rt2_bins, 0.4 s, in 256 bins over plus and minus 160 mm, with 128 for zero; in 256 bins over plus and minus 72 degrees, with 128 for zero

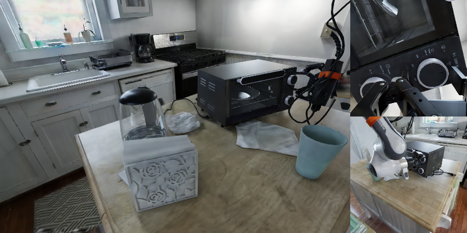R 540 -341 155, 94 -29 -18, 5 -39 92, 61. Camera 300 455 390, 71 -52 -48, -62 -78 -6

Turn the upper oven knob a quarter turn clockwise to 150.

0 128 128 128 128 128 128 208
